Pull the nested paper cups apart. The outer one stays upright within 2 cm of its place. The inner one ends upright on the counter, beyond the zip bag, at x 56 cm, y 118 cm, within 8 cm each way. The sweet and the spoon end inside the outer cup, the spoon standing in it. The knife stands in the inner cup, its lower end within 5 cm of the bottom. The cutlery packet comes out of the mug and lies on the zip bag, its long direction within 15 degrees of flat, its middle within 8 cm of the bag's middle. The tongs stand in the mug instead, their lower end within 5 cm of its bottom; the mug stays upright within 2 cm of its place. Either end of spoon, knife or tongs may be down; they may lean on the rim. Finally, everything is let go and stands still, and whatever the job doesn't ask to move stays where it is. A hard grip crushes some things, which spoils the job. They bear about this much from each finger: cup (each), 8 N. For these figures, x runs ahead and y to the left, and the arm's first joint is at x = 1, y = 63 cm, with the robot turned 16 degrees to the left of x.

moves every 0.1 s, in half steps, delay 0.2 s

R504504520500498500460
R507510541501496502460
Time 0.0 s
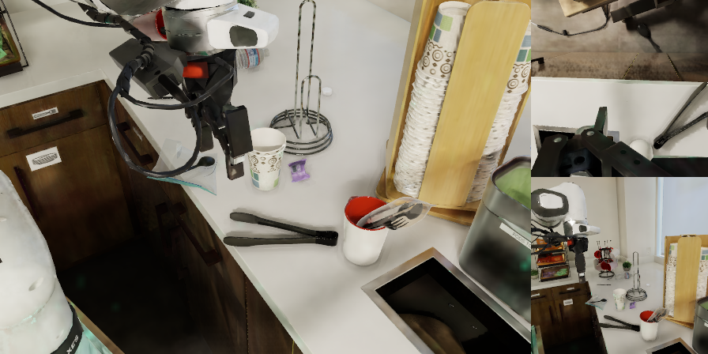C542 R485613381507598483448518584089e387535318

R513518569503492501460
R516524591503490503460
R518522590503492503465
R520524594504492505475
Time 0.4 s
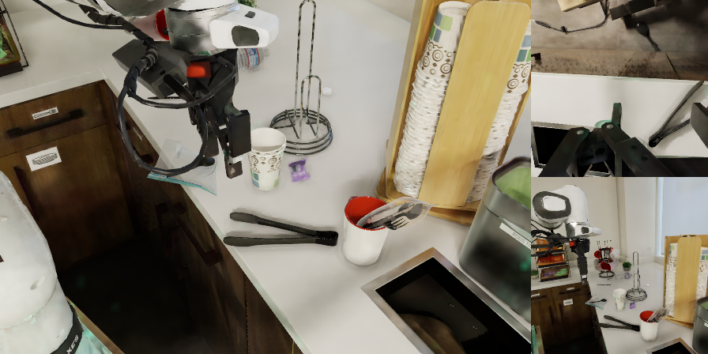C542 R485615385507598484445517582061e389534319

R521524598504492505485
R522526604507492506495
R517520584504494505500
R517522584504492505500
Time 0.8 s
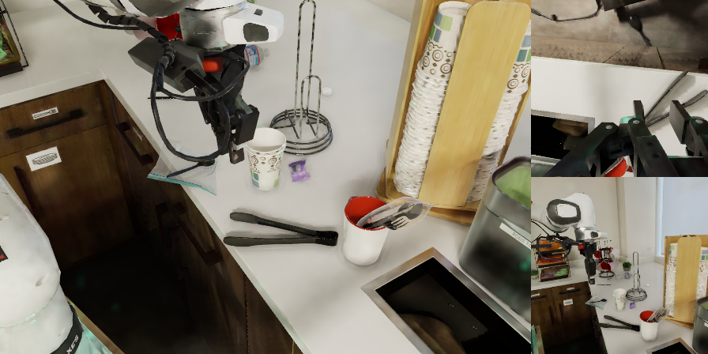C542 R487620397507599486440515579031e397529325

R519524588504492505500
R519526599506490504500
R517520582506492504500
R518524586507490506500
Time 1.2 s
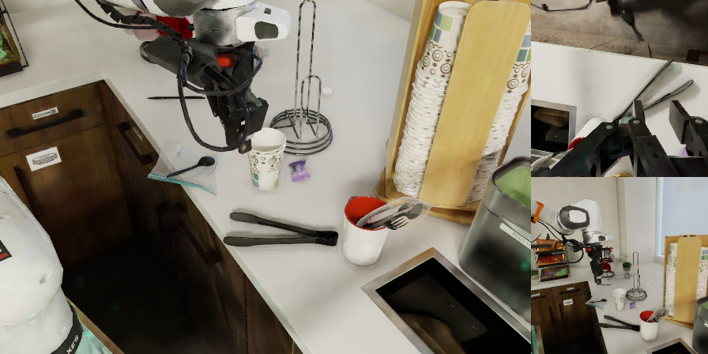C542 R489624408506599488436513576030e405526332

R520526590507488506500
R519530599507486506500
R517524582504488505500
R517526584505486507500
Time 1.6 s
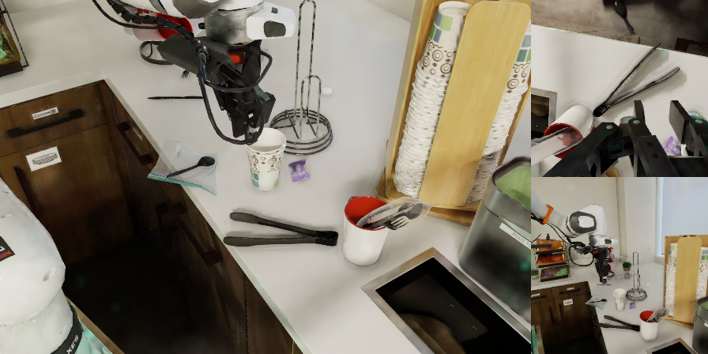C542 R491628419505599491432510573030e413524339

R519528588507486506500
R521530598507484506500
R518524582506488504500
R517528584507488506500
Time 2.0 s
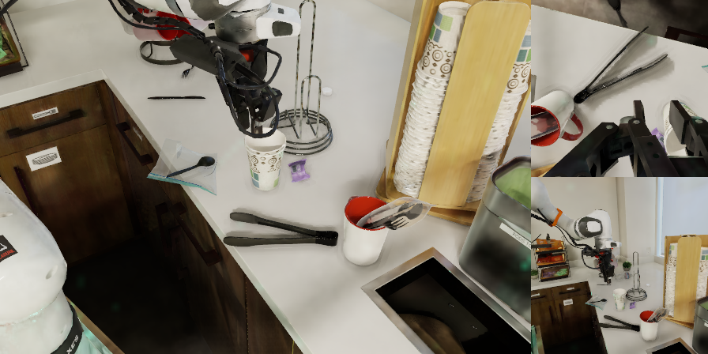C542 R493632430504600493428508568030e420523347

R517532589507486506500
R517530584507488506500
R518534590507486506500
R519536592507488506500
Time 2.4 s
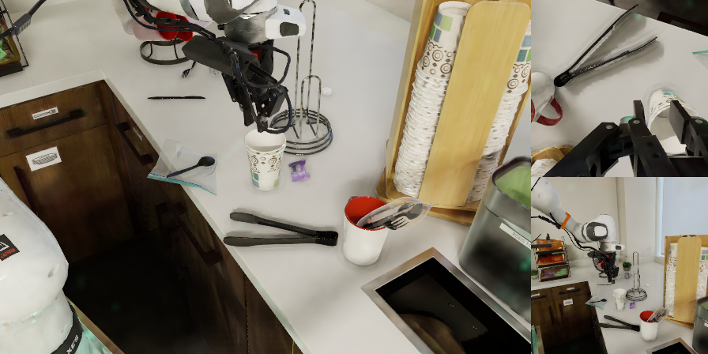C542 R495637440503600495424505564030e427524355

R515526574506490504500
R515526570504492505500
R514524562503492503500
R513518553505492502500
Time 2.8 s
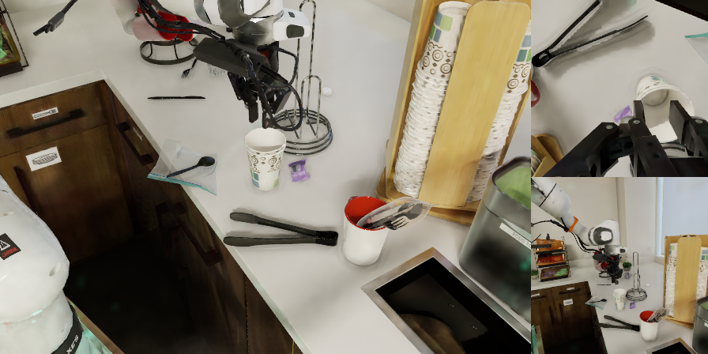C542 R497642450502600497420503560030e434527362

R511518550505492502500
R510516543505494502500
R509514540505494502500
R508508534503496503500
